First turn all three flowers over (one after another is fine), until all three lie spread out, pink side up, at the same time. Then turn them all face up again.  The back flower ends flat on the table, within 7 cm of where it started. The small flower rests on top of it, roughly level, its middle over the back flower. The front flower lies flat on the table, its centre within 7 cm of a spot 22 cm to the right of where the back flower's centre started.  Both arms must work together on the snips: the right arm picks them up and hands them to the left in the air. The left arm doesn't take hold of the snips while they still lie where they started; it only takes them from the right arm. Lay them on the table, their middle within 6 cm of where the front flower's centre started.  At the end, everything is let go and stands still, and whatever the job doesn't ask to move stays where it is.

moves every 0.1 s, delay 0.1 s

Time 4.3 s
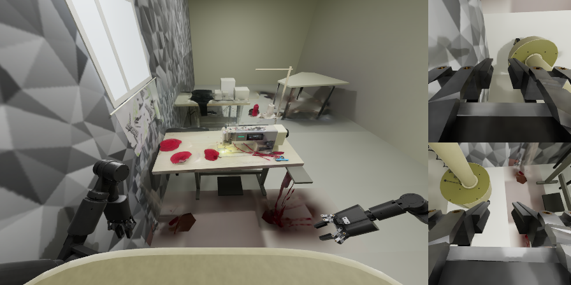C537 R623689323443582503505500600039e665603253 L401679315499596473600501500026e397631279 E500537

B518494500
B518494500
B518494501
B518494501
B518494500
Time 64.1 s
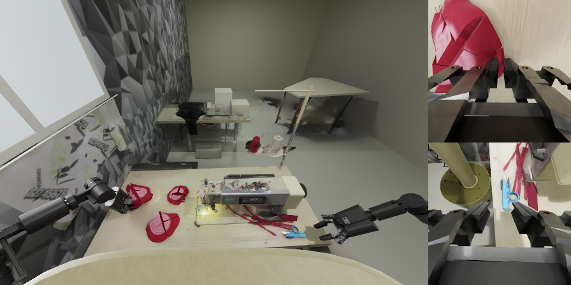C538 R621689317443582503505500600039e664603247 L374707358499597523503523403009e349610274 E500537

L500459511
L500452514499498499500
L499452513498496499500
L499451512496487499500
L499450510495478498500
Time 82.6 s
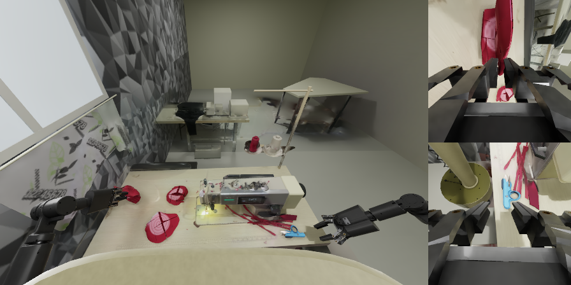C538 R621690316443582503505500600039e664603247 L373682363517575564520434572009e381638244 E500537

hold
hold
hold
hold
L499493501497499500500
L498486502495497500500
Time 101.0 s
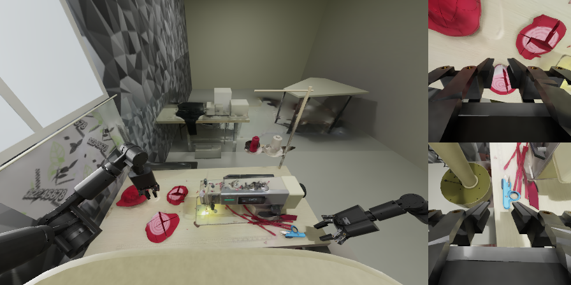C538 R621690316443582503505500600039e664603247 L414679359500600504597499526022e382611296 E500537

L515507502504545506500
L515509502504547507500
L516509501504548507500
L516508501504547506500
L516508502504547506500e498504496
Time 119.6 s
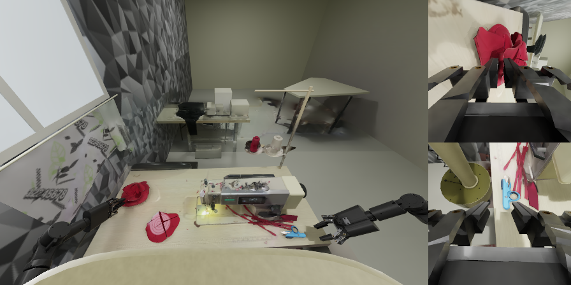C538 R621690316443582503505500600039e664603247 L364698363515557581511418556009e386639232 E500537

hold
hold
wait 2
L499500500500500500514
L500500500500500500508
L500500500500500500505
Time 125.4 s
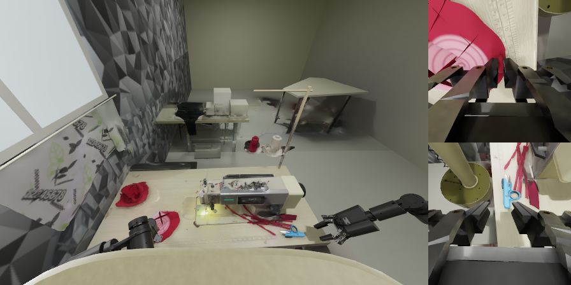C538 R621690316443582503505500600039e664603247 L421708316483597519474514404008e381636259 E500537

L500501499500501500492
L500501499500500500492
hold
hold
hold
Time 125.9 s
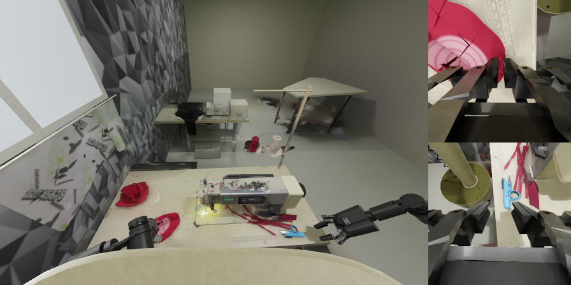C538 R621690316443582503505500600039e664603247 L422708316483597519474514405008e381636259 E500537

hold
L501494499498500499509
L501487500496499498500
L502474501494498496500e511499507
L503462502492497494500e513497513
L503456500490496493500
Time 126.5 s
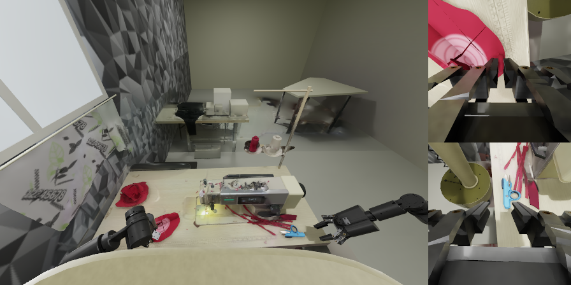C538 R621690316443582503505500600039e664603247 L421701315486598511476507403009e383635262 E500537

L502454499489497493500
L501454492489496495500
L500456486489495498500
L499459479488495500500
L498462474488495502500
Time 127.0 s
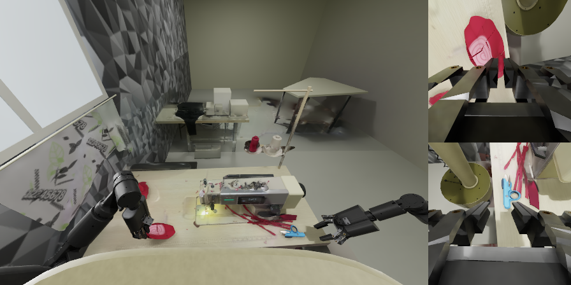C538 R621690316443582503505500600039e664603247 L421677311494599489484488402009e390631275 E500537

L497466469488494504500
L497467467488494504500
L497478469488494503500e474484520
L494487469489495502500
L497495476492495501500
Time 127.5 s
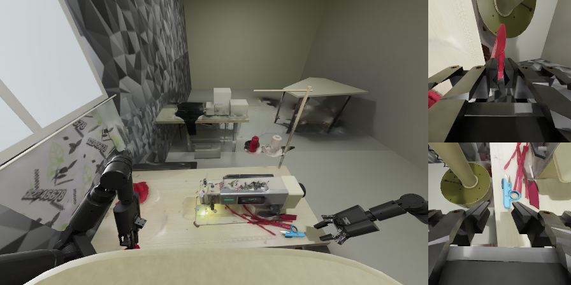C538 R621690316443582503505500600039e664603247 L420662295491594467498467406009e393625283 E500537

L498500483494497501500e485497500
L499501491497498501500e488497501
L499500498
hold
hold
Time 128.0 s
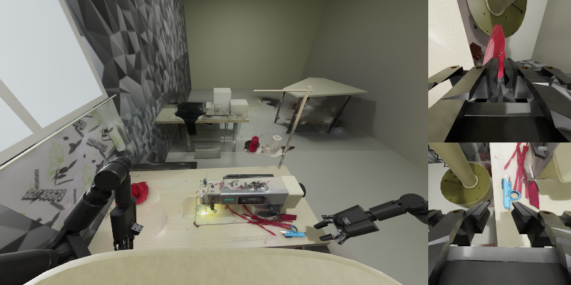C538 R621690316443582503505500600039e664603247 L419662288491591460502460408009e389625283 E500537

hold
hold
hold
hold
hold
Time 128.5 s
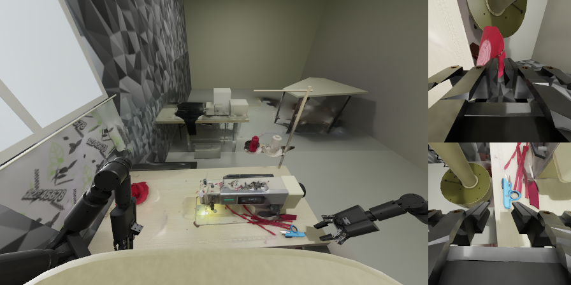C538 R621690316443582503505500600039e664603247 L419662288491591460502460408009e389625283 E500537

hold
hold
hold
hold
hold
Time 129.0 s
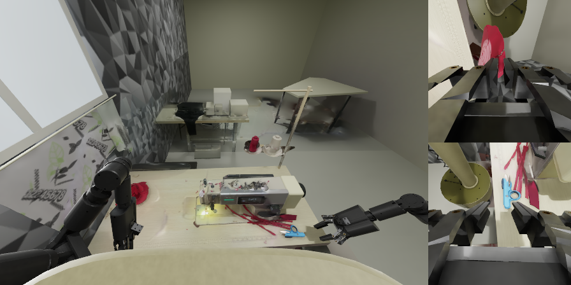C538 R621690316443582503505500600039e664603247 L419662288491591460502460408009e389625283 E500537

hold
hold
hold
hold
hold
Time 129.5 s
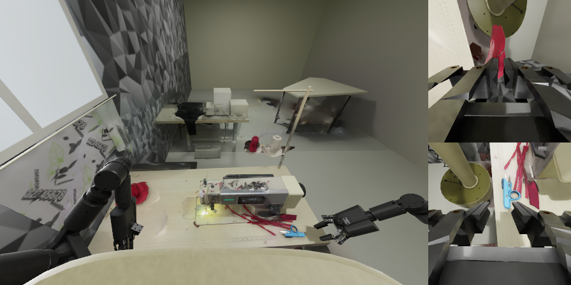C538 R621690316443582503505500600039e664603247 L419662288491591460502460408009e389625283 E500537

hold
hold
hold
hold
hold
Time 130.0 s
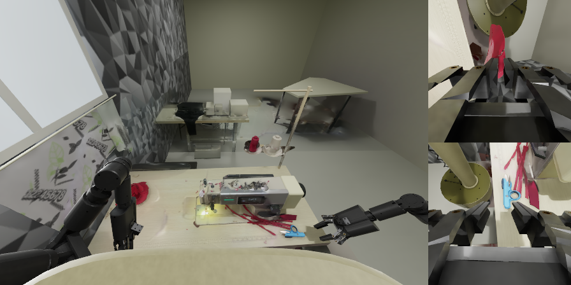C538 R621690316443582503505500600039e664603247 L419662288491591460502460408009e389625283 E500537

hold
hold
hold
hold
hold
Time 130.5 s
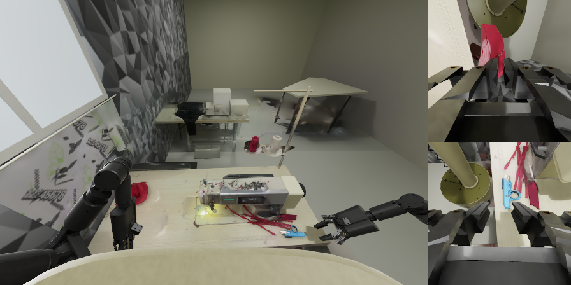C538 R621690316443582503505500600039e664603247 L419662288491591460502460408009e389625283 E500537

hold
hold
hold
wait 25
L500507499501500499500
L500515499502499499500
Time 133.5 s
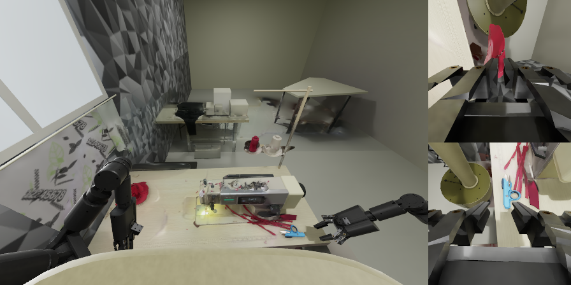C538 R621690316443582503505500600039e664603247 L420662288492591460502460408009e387625283 E500537

L500528499503498499500e471499492
L500537500504497499500e464499488
L499531509504498499500
L499522518504499499500
L500513527504499498500
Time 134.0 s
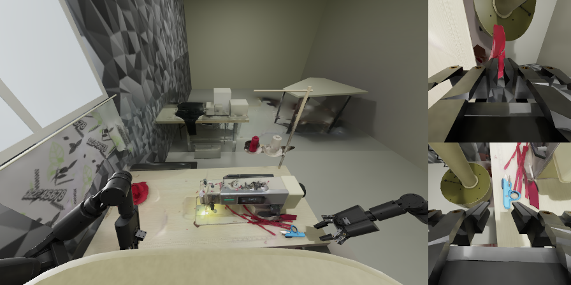C538 R621690316443582503505500600039e664603247 L420677290495594466504466406009e377625279 E500537

L501506533504499498500
L501502536504499498500
L501502534503500498500
L501503534503500498500
L501503535503499498500
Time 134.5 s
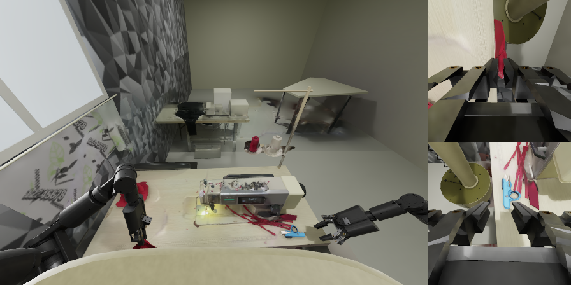C538 R621690316443582503505500600039e664603247 L420680307499596472503472404009e377621284 E500537

L501505534
L501508534502500499500
L501511533
L501514532
L501515532500501500500
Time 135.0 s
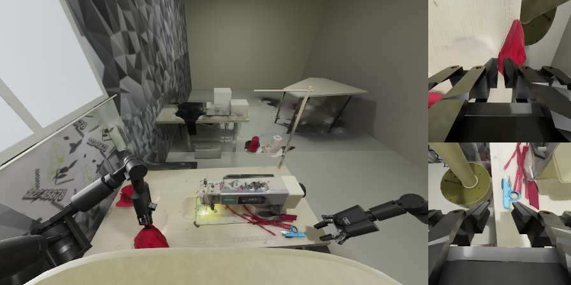C538 R621690316443582503505500600039e664603247 L420685325501597474503474403009e379615292 E500537

L501515532
L502515533503501500500
L502515535506501499500
L502515537509501498500
L501515538512500498500
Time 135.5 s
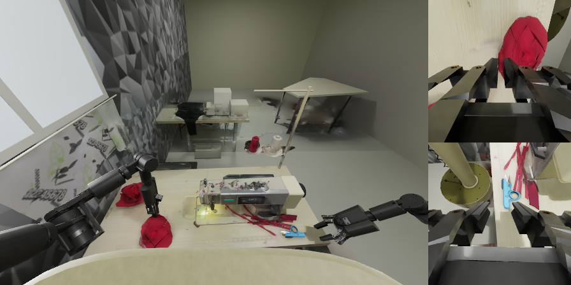C538 R621690316443582503505500600039e664603246 L420694343502598480501480402009e386609298 E500537

L501514540514500498500
L501513541515501498500
L501508544516501499500
L500504546516501499500
L501502546516502498500
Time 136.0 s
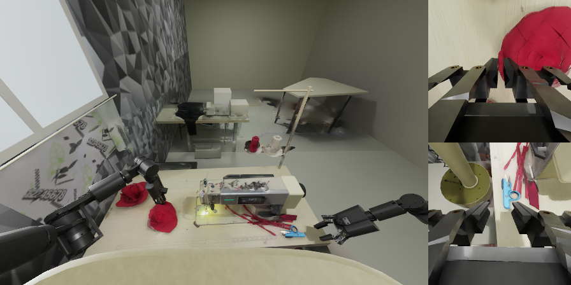C538 R621690316443582503505500600039e664603247 L423700366506600508500508400009e385611297 E500537

L500502547517501499500
L500502546516501499500
L501502545516501499500
L501501534512501499500
L501501521507501499500
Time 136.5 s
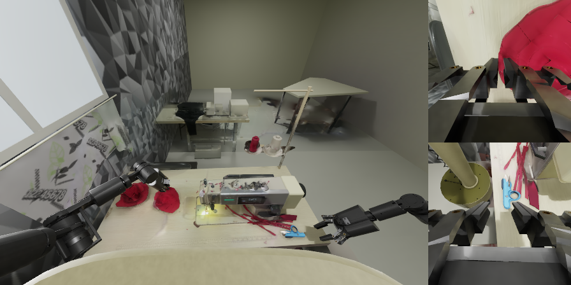C538 R621690316443582503505500600039e664603247 L422701390508593536498536407009e385612295 E500537

L501500511504500500500
L500499502
hold
hold
hold
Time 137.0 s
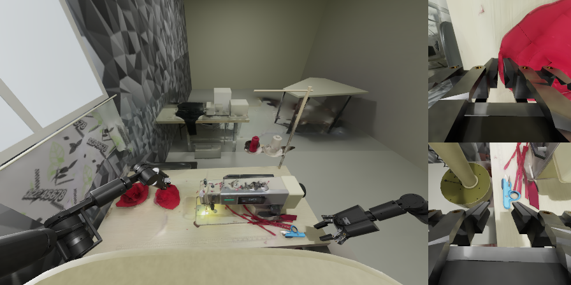C538 R621690316443582503505500600039e663603247 L422701394508591541498541409009e385613295 E500537

hold
R497506503 L500500500500500500514
R495512506500499499500 L500500500500500500508
R490521509499499498500 L500492501500500500506
R488527512499500497500 L500484502
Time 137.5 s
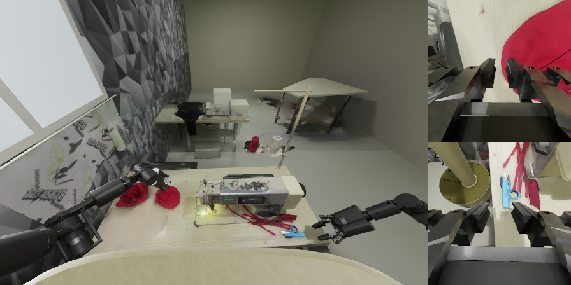C538 R620693318444583502505501600039e661606249 L422701394508591541498541409018e385613295 E500537

R489523510 L500473498
R492516508500500498500 L500464493
R496508504 L501467478497501501500
R498502501 L504473465494502502500
L506479449491503502511
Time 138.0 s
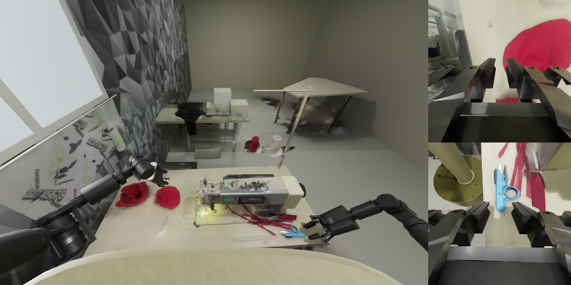C538 R616702322447585501504501600039e655611253 L424686388508592538497539408018e380611295 E500537

L508481439489504503511
L508481433487504504516
L509480434488504503510
L508481435488504503514
L508481435488504504509
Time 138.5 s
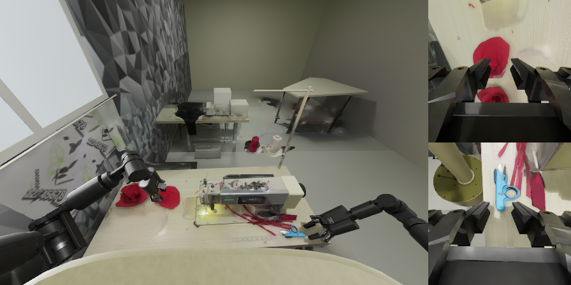C538 R616702322447585502504501600039e655611253 L428675355505598518489518402036e377612293 E500537

L508482440489504503512
L509484447490504502508
L505489463493503502507
L503493478496502501500
L502497490e507504498
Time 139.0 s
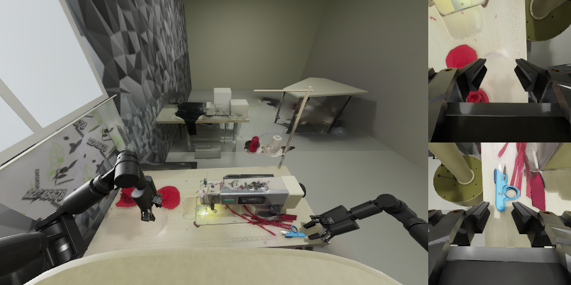C538 R616702322447585502504501600039e655611253 L430667329500600501483501401049e380613293 E500537

L501499498e505503498
hold
hold
hold
R498503500
R496506500
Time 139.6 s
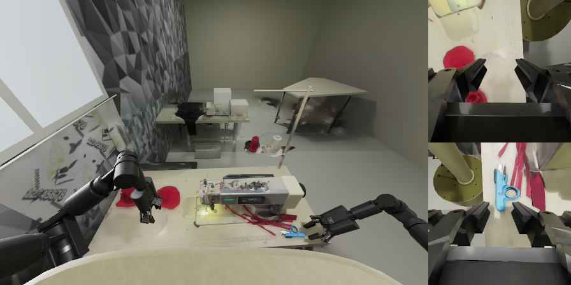C538 R616702322447585502505501600039e655611253 L431667327500600500483500401050e381614293 E500537

R495507500
R495508500
R495508500501499500500
R494508500
R495508500
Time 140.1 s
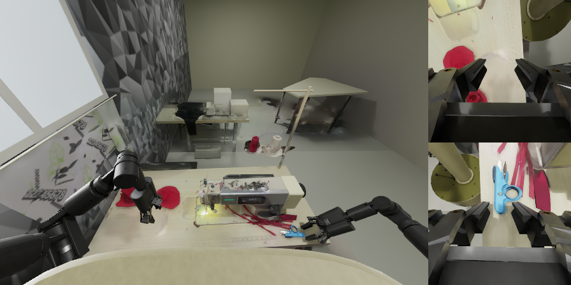C538 R614706322447585502504500600039e653613254 L431667327500600500483500402050e381614293 E500537

R495507500
R497504500
hold
R500499500500500500461
R500499500500500500461
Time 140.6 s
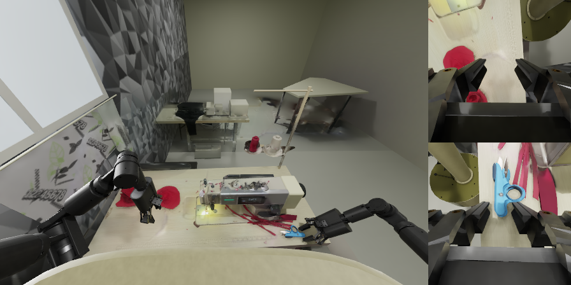C538 R612709322447585502504501600032e652615254 L431667327500600500483500402050e382614293 E500537

R500500500500500500474
R500500500500500500486
R500499500500500500487
R500500500500500500487
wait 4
R500495499
R500490498
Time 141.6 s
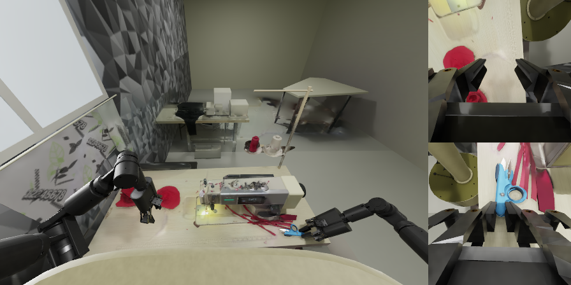C538 R612708322447585502504500600014e652614254 L431667327500600500483500402050e382614293 E500537

R499483496
R499478493
R499481493
R499487494
R500493497
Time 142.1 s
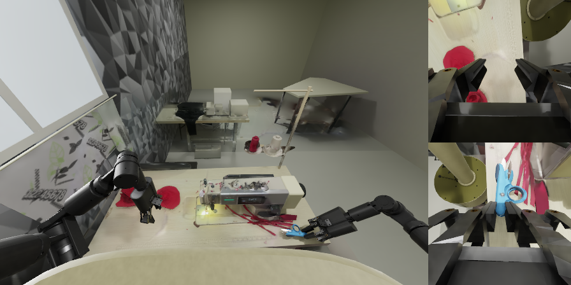C538 R611700319447585501503500600014e657611250 L431667327500600500483500402050e382614293 E500537

R500497499
R500499500
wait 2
R492496500
R485493499
R471487498500501500490
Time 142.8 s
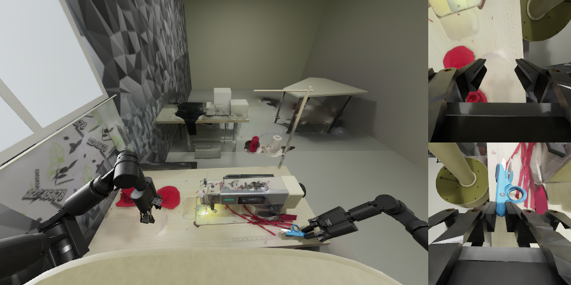C538 R609698318447585501503501600014e657610249 L431667327500600500483500402050e382614293 E500537

R458481497
R451479496500501500490
R447478496
R444481498501501500490
R441485499
